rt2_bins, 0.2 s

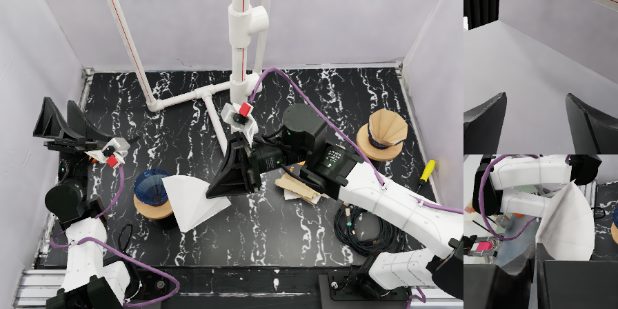R 109 72 371, -29 96 -5, 83 23 -50, 0. L 280 379 402, 80 -12 58, 54 -25 -80, 63. Camera -171 20 976, 50 2 -86, 1 -100 -2

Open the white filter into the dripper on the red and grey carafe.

0 134 144 125 115 105 121 255 135 146 127 120 132 142 57
